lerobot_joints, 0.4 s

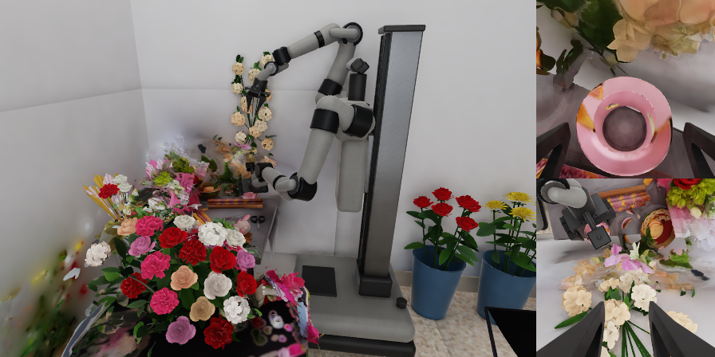R joints -24 162 38 -142 90 14 -49, 394 -148 427, 29 0 -96, 96 0 29, 34. L joints -17 14 -56 -100 13 42 -11, 412 -166 47, 30 -68 -66, -91 -41 0, 88. Camera 131 1233 631, 13 -93 -34, -99 -14 0
{"right_j1.pos": -23.7, "right_j2.pos": 162.0, "right_j3.pos": 38.3, "right_j4.pos": -141.6, "right_j5.pos": 89.6, "right_j6.pos": 14.3, "right_j7.pos": -49.0, "right_grip.pos": 38, "left_j1.pos": -17.0, "left_j2.pos": 14.2, "left_j3.pos": -55.5, "left_j4.pos": -100.3, "left_j5.pos": 13.2, "left_j6.pos": 42.4, "left_j7.pos": -11.1, "left_grip.pos": 98}

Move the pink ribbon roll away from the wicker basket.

{"right_j1.pos": -23.7, "right_j2.pos": 162.0, "right_j3.pos": 38.3, "right_j4.pos": -141.6, "right_j5.pos": 89.6, "right_j6.pos": 14.3, "right_j7.pos": -49.0, "right_grip.pos": 39, "left_j1.pos": -17.8, "left_j2.pos": 18.5, "left_j3.pos": -55.2, "left_j4.pos": -106.9, "left_j5.pos": 16.0, "left_j6.pos": 45.5, "left_j7.pos": -10.2, "left_grip.pos": 99}
